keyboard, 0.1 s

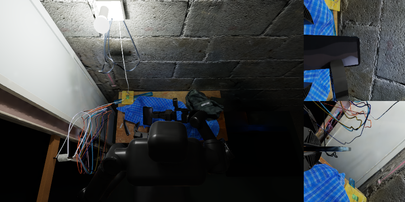R -6 1121 348, -97 22 10, 23 70 68, 9. L -43 1140 298, 24 29 93, 97 -12 -21, 93. Camera 1306, -1 93 37, 100 1 0

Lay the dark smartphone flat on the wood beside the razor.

R> x9 L> d1 f1 w4 x3
